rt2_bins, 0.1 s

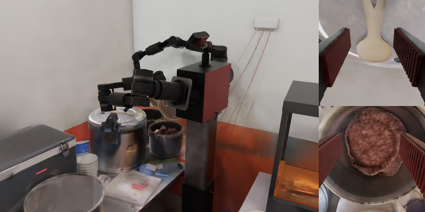R 620 -292 299, -3 -14 -99, -40 -90 14, 61. L 421 92 393, 69 -1 -72, -12 98 -12, 48. Camera -763 1386 1045, 55 -76 -34, -81 -59 0

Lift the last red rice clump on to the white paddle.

0 128 128 128 128 128 128 70 128 128 131 128 128 127 105
